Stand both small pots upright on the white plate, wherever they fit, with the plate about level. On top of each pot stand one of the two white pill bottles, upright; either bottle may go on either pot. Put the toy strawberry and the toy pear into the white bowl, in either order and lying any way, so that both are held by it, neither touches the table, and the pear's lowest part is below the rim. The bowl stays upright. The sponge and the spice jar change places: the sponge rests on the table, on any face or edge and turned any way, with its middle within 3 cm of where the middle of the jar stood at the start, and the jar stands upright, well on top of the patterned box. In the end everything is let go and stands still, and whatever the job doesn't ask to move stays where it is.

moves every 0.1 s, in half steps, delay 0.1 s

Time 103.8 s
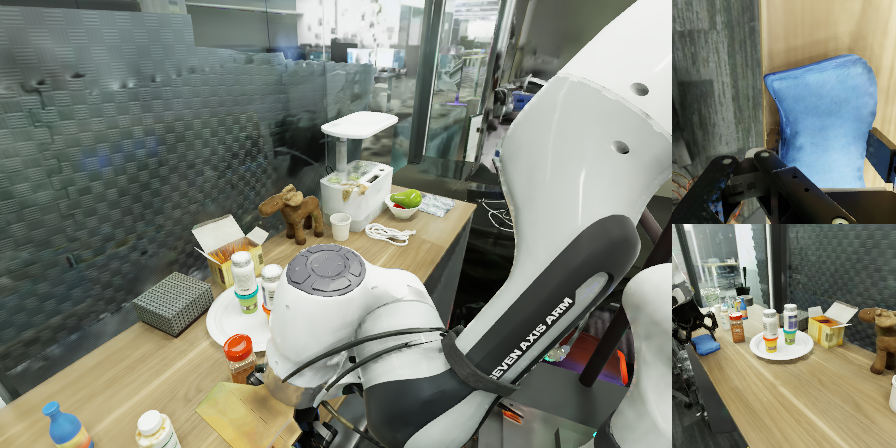C529 R479630321479597509419477555059e587500318

hold
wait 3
R500500500501500498517
R500498500501500498517
R500498500501500498517
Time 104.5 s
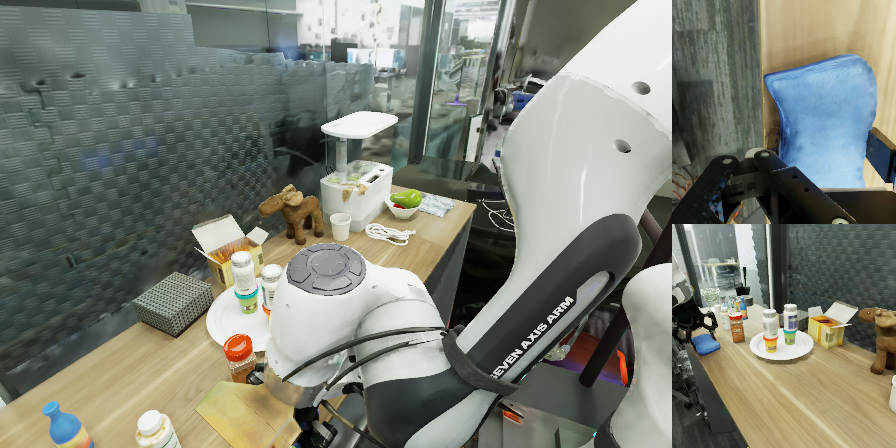C529 R479630321479597509419477555061e587500318

R500498500501500498511
R500476500
R500454500
R496416501
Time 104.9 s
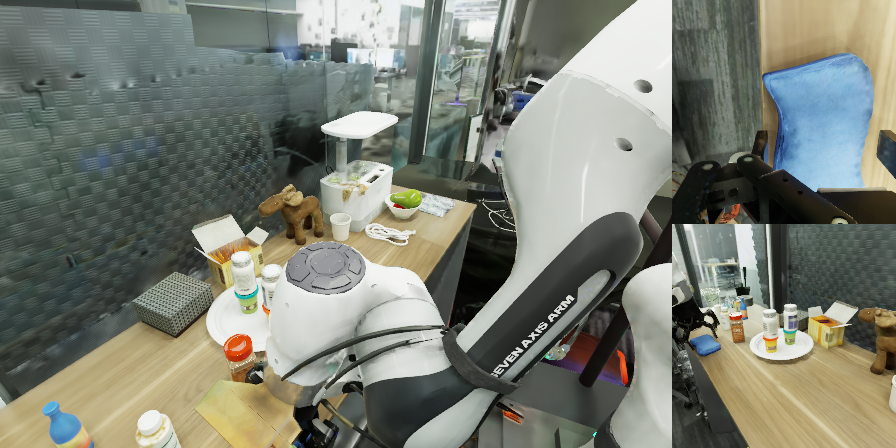C529 R479629321479597509419477555075e588499318

R494386498501498498500
R477380501506492487495
R460384502511486478495
R438414512516480469500
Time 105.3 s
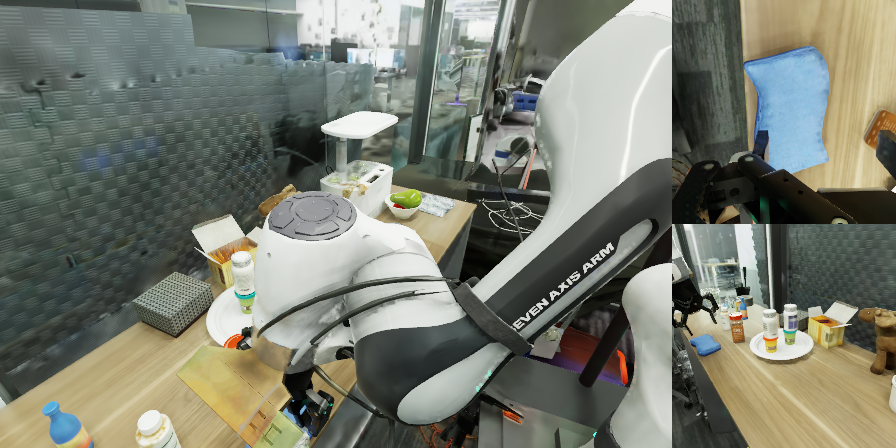C529 R477613323482597513419478554072e594498318

R420446521519478466500
R413480535522478463500
R413506544523478461500
R424520535519482468500
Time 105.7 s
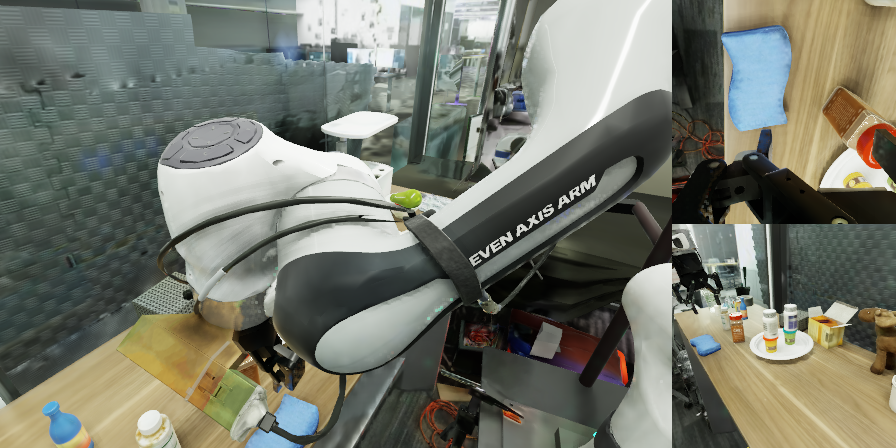C529 R471600328495597522412485545070e589499317

R435522534517484474500
R448518532514486477500
R459510529513486479500
R465508524510488482500
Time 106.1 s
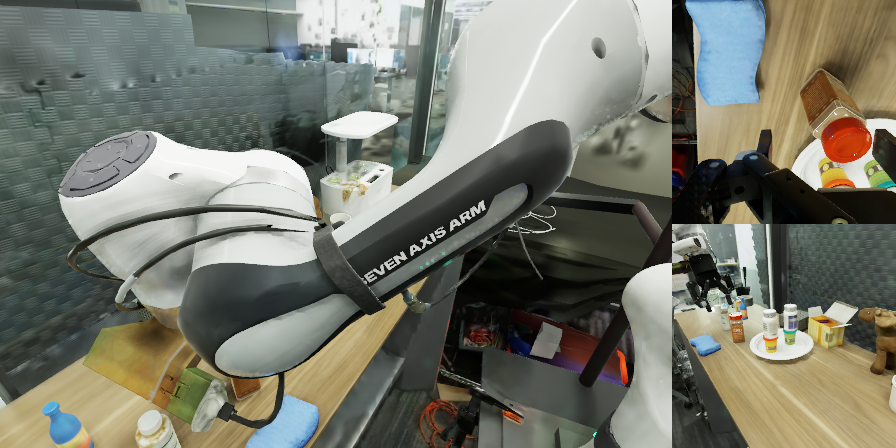C529 R465601334505595532408492539070e576504316

R471508518507490485500
R475510513506490487500
R477512512506490489500
R479514512506490489500
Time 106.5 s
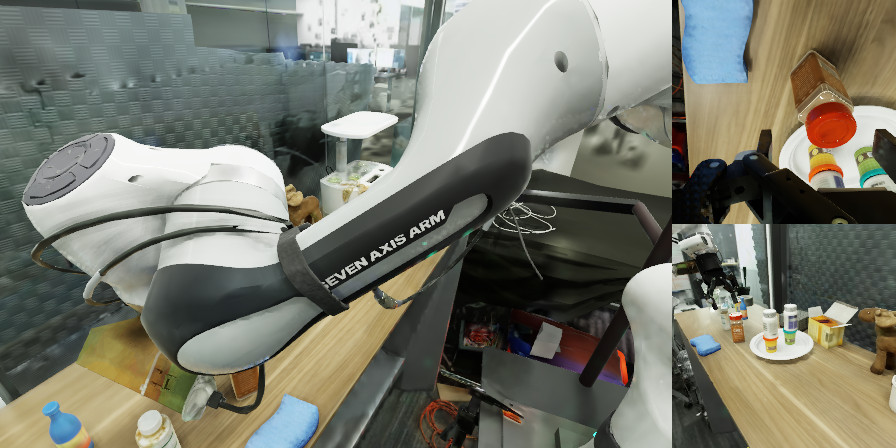C529 R462600338510593536407495536070e572507316

R481514513504490489500
R482514511504490489500
R482514505503492490500
R484516499501492492500
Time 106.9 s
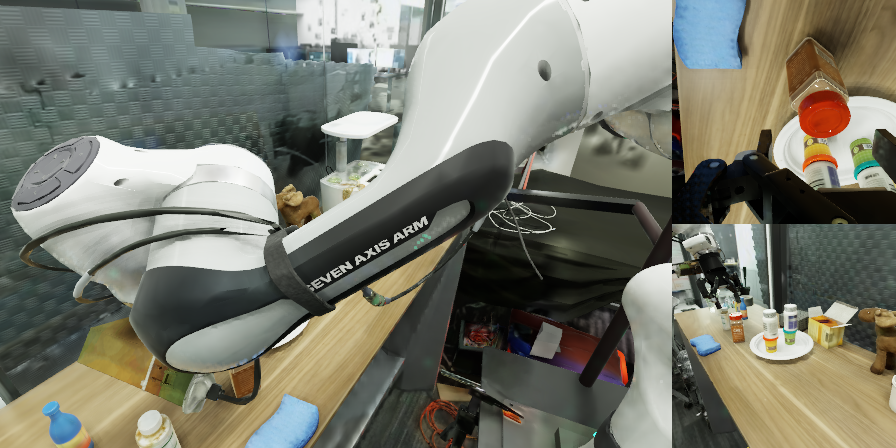C529 R462599341512591540406497535070e570508316

R485516495500494494500
R485518493500494494500
R487516494499494496500
R488518492497494495500
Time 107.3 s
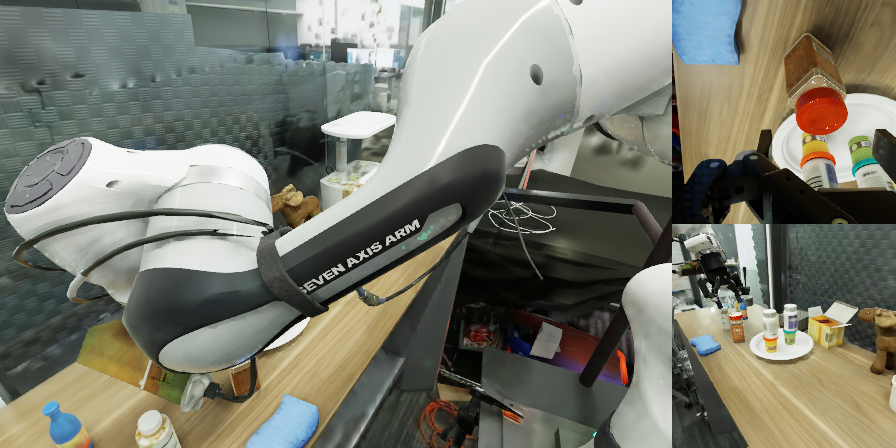C529 R461599341513591540406498534070e569508316

R489516494497494495500
R491512495
R495506496
R499502496
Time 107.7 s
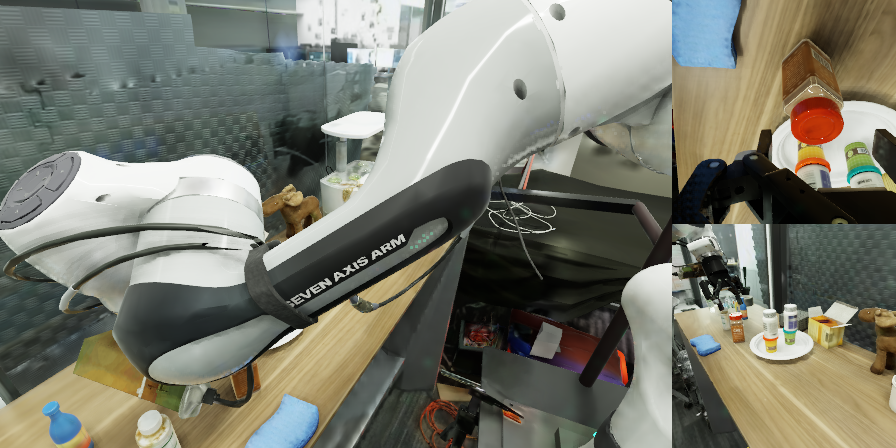C529 R460601341513590541405500532070e567510316

R501498496
R504498495
R504498495
R505500497
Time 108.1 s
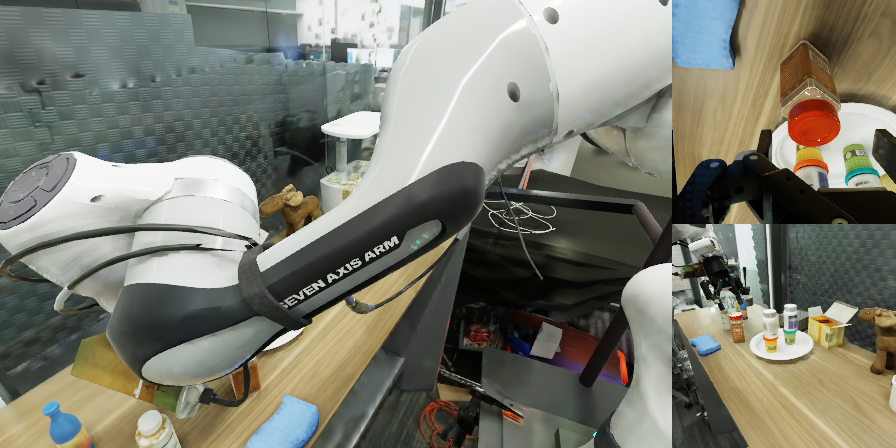C529 R459601341514590540405500531070e566510315

R504500499
R504498499
R504498499
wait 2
R505512506
R507522511
R508530513
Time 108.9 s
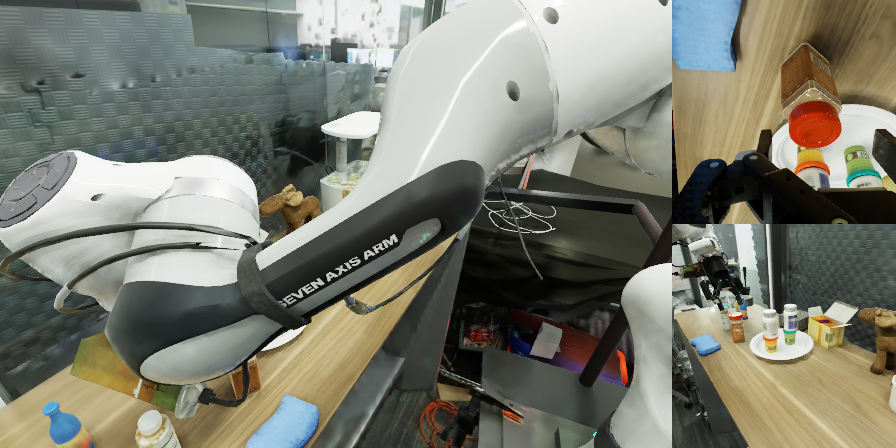C529 R460601341514591540405501532070e566510316

R506530513
R501530511
R494530511
R493530510
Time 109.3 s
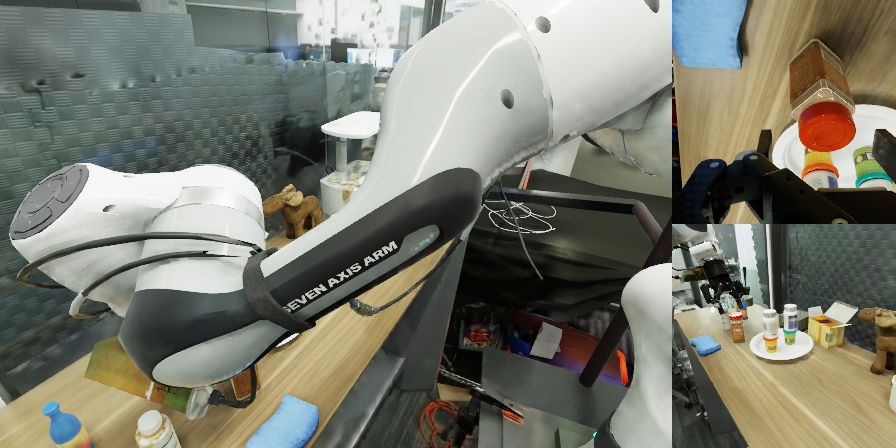C529 R462604342516590540405503532070e566510316

R492530512500498506500
R492530512500498506500
R490526512
R491520510
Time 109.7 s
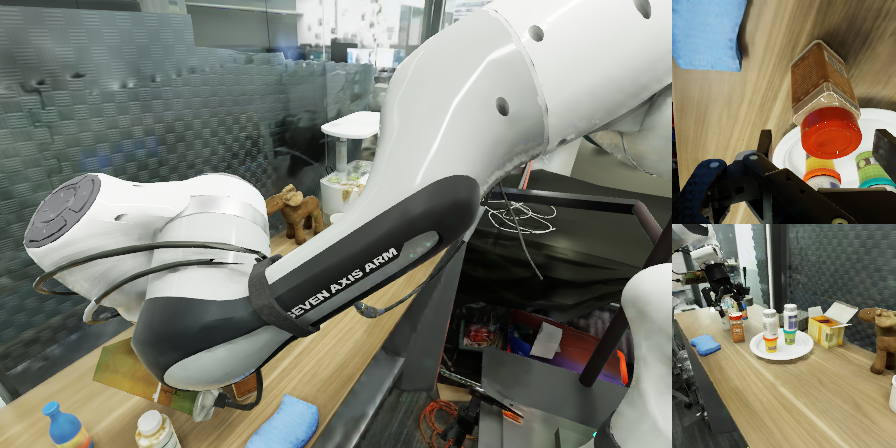C529 R462607343516590540405503532070e566510316

R489516507
R487514506
R487514506500500506460
R487516506500500506460
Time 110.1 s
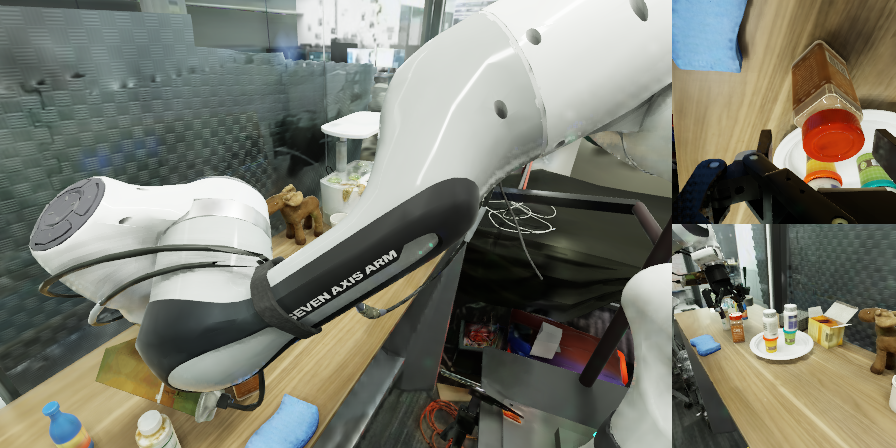C529 R462607343516590540405502532069e566510316

R491514508501500504460
R494510505501500503460
R495506503502500501460
R498502499502500501460
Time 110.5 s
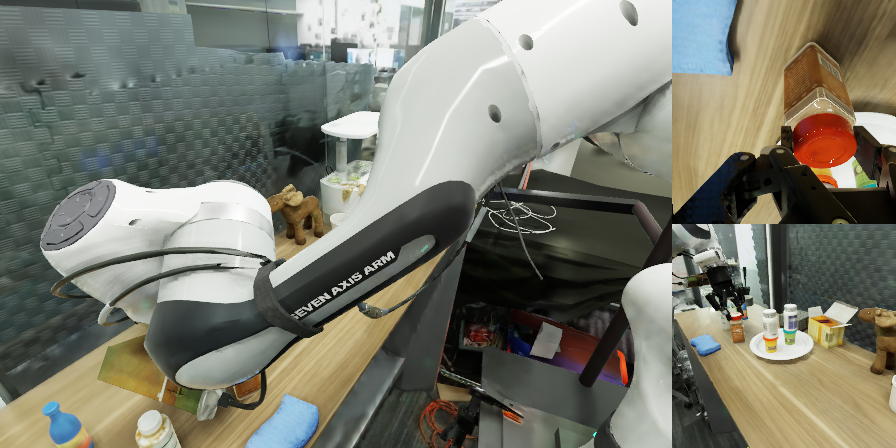C529 R461609344514591539405501532043e566510316

R498502499502500501460
R498502499502500501460
hold
hold
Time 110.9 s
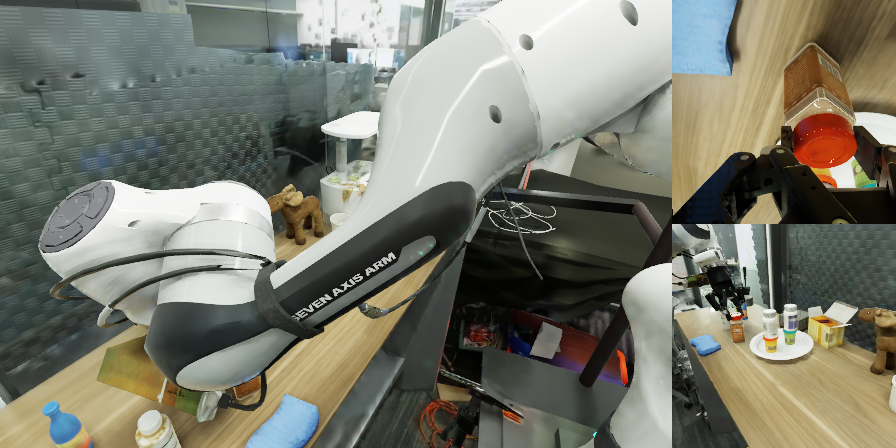C529 R461609344514591540405501531043e566510316

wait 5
R497480501
R497458503
R482436517500490500490
R467412531500478500490
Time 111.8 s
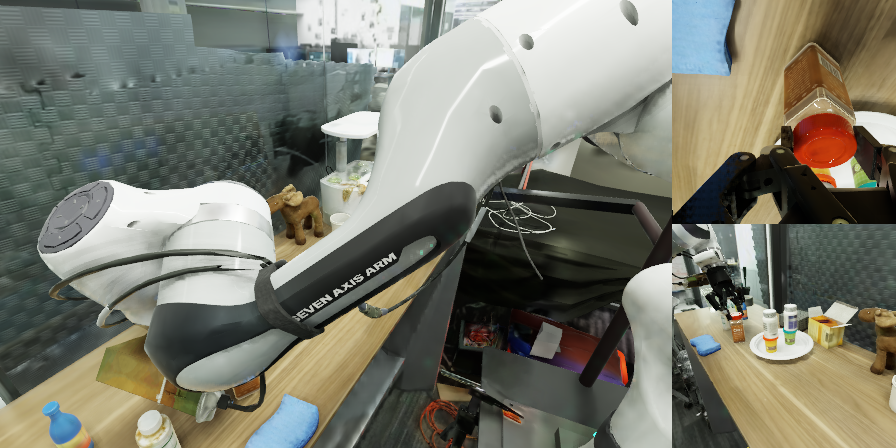C529 R461608344513591540405500532043e566510317

R454410546501466498490
R447414554499460496490
R444424558499456496490
R438432558499454497490
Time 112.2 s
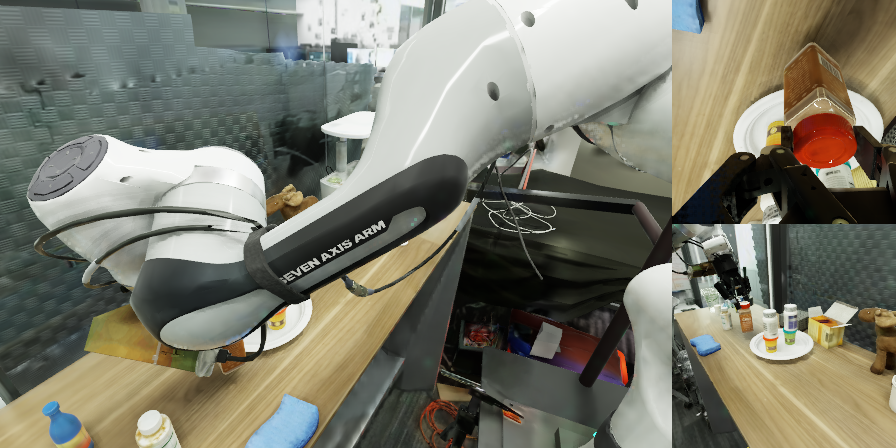C529 R454599351507591542402499518043e566510318

R431440558501452498490
R427442557501452496490
R425444558501452496490
R423444557501452496490
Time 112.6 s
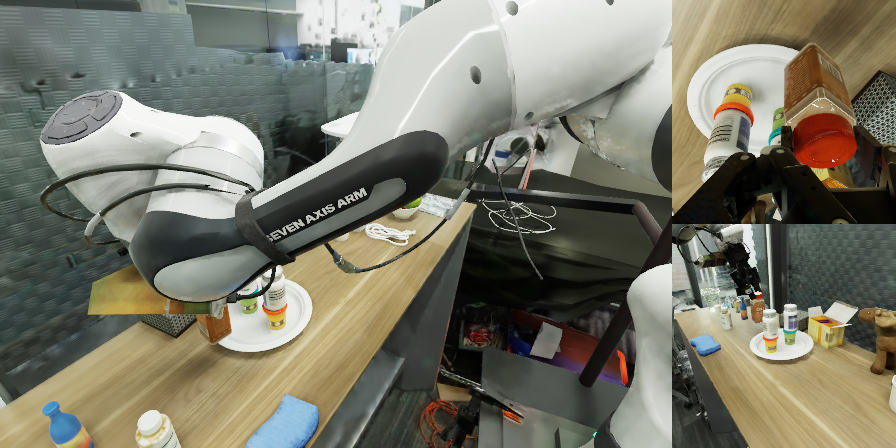C529 R445592360498591542400499496043e565511321

R423442557501452498490
R424442555501452498490
R422446555499452497490
R420448552497452497490
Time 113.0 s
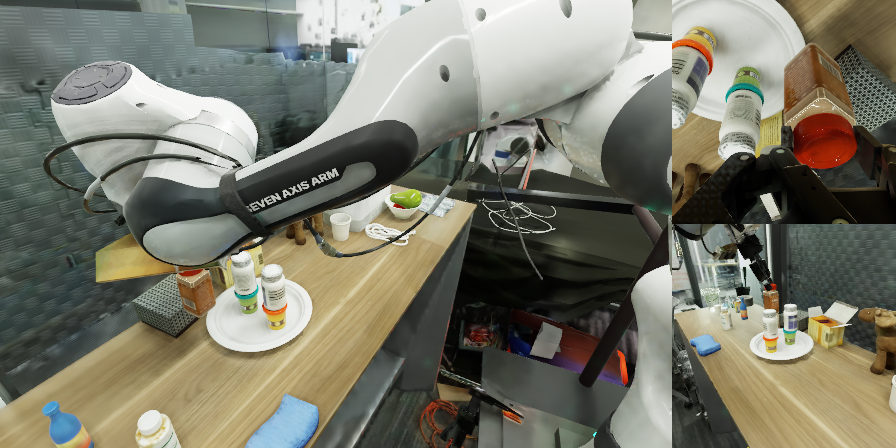C529 R435586370489590542403500474043e561515325

R418462554496450499490
R414476552496448499490
R417496551496450499490
R423508545496454499490
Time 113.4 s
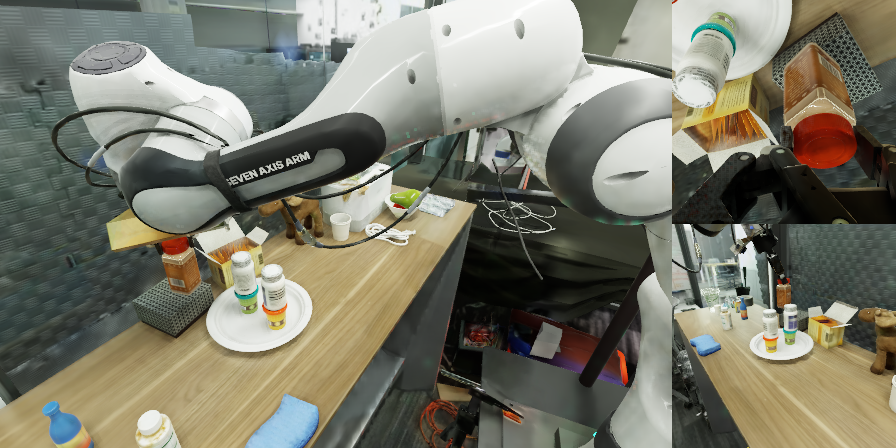C529 R426583379480590538412501453043e556520330

R436508530498464499490
R448514517498472499490
R459512504497478501490
R467510498497482501490
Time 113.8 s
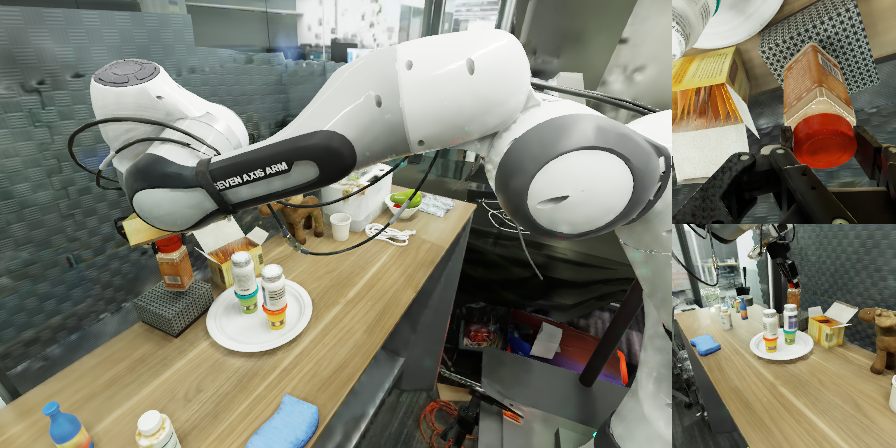C529 R418588386476591535420501440043e551527335

R474506496497484501490
R480496496497486501490
R485494493497490501490
R488492492497492501490
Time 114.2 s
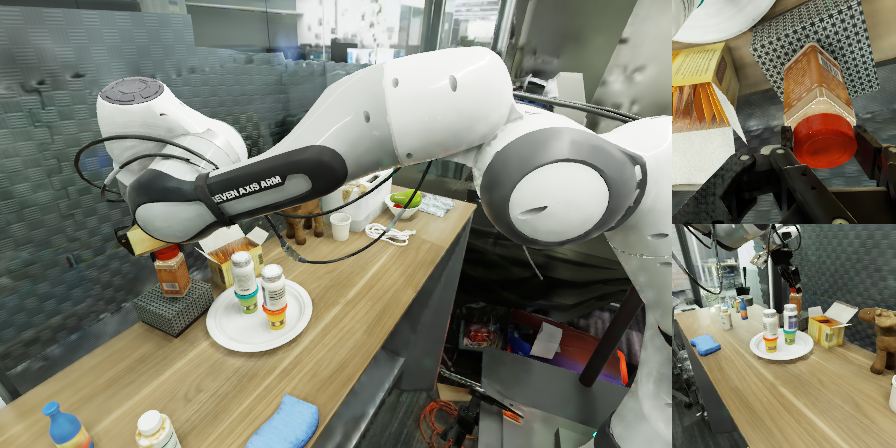C529 R416593387474591533423501437043e550529336

R488494490498492499490
R491496489498492499490
R491498489498492499490
R491498489498492499490
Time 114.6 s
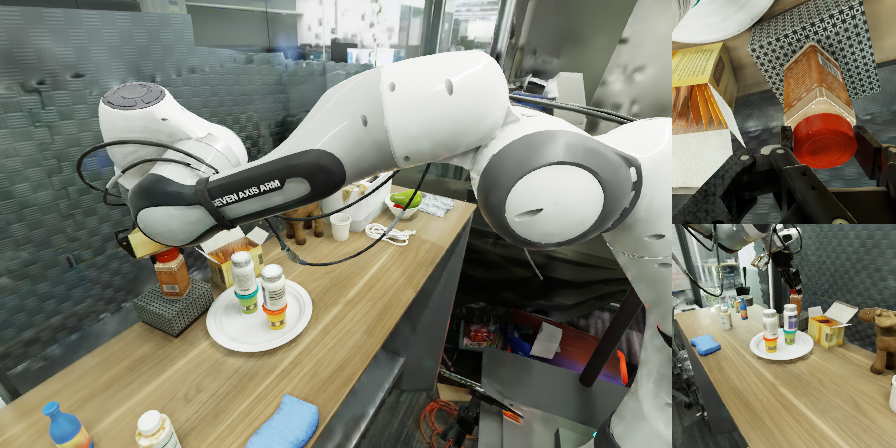C529 R416594387474591533423501436043e549530337

R491498489498492499490
R493498489498494499490
R493498489498494499490
R493498489498494499490
R493498489497494501490
R492498491
R495498494
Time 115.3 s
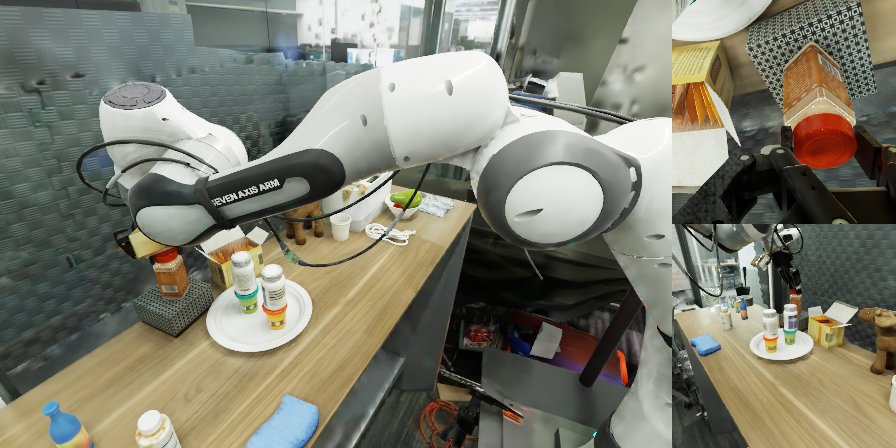C529 R415594386473591532425501434043e549530337

R499498496
hold
hold
hold
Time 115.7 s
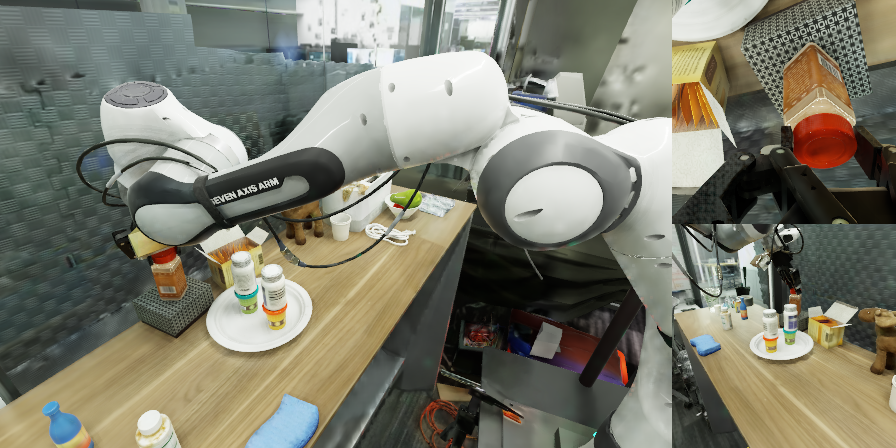C529 R414594386472591531425500434043e549530337

R500498500501500498519
R500498500501500498519
R502498501501500498519
R503494505501500498513
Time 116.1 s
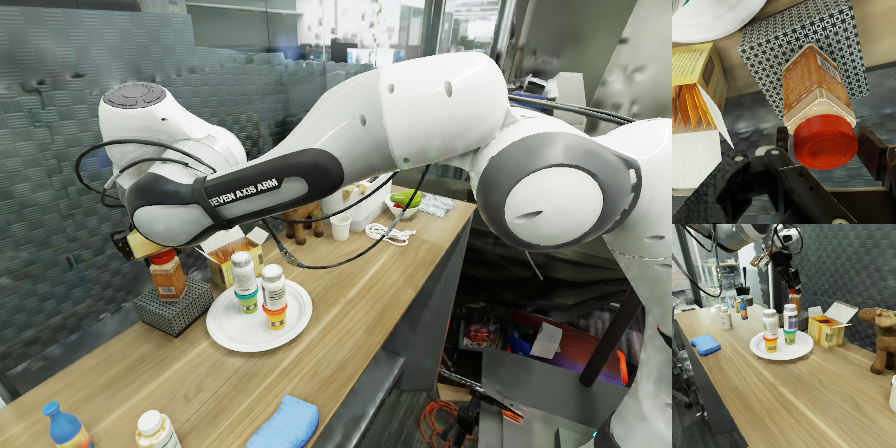C529 R414594385472591531425500434053e549530336

R505472506501502498505
R506452506
R523430495501502498521
R542414482501500498521
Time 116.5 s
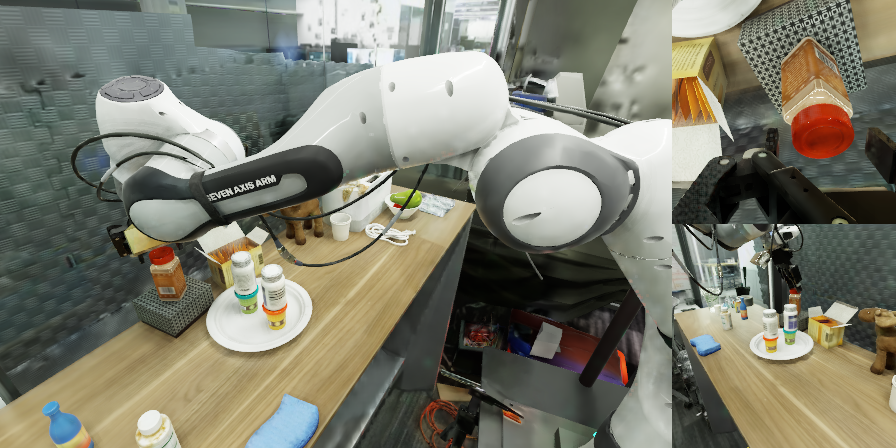C529 R414591386471591531425499434062e549530336

R554414475499500496518
R564416470499500496510
R565434473500500494500
R563450474498500493500
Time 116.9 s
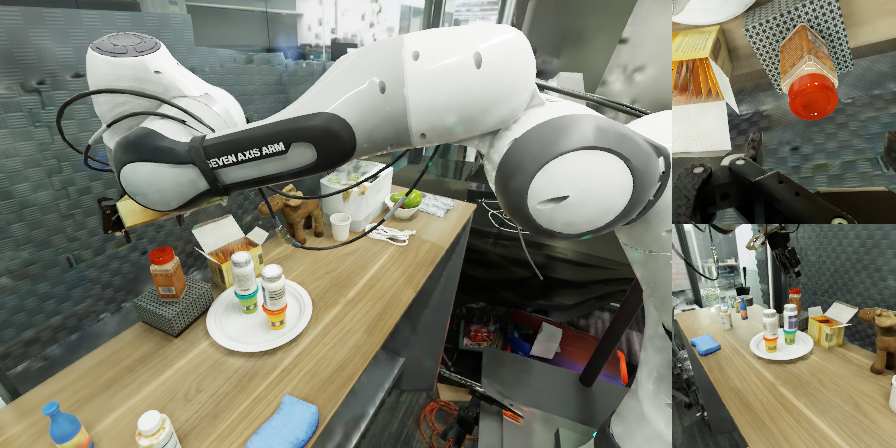C529 R416579384470590532425498434082e552526335

R554474482498500493500
R544490487498500493500
R537500491500500494500
R532502491
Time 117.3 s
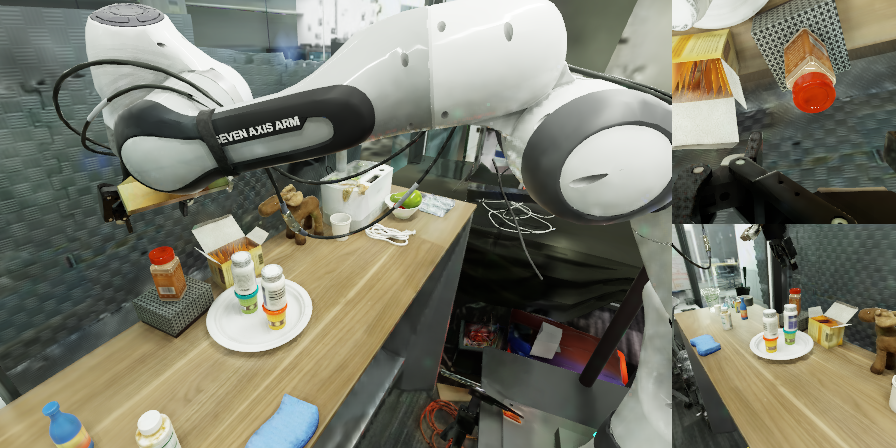C529 R419574382470590532425499434082e555521333

R530502493
R530498493
R527498494
R523498495
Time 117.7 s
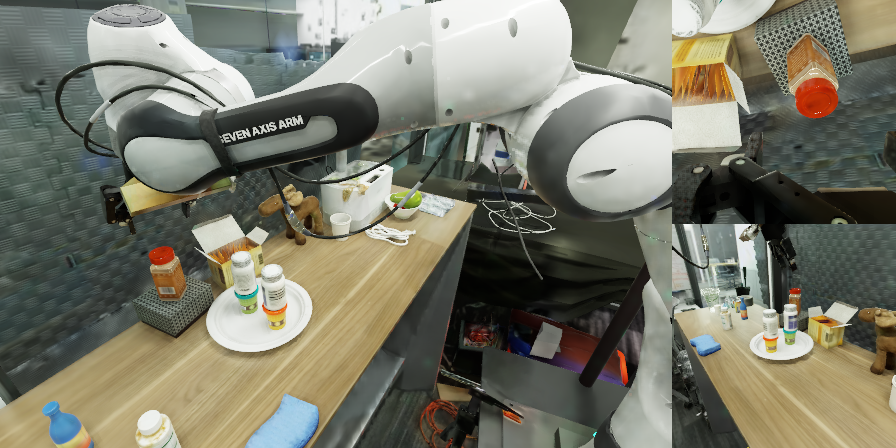C529 R421574381471590531425499434082e556520333

R515502499
R506504500
R499504502
R495504503
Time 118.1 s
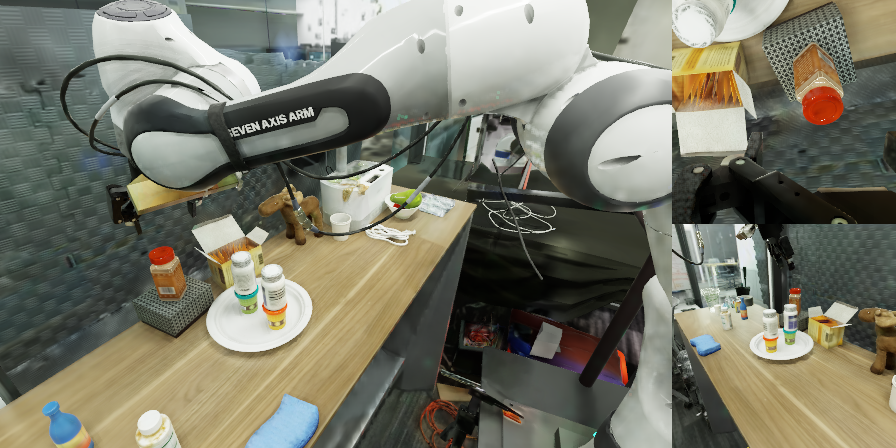C529 R424573380473591531425500434082e559518332

R494502505
R494500505
R494500505
R494500505
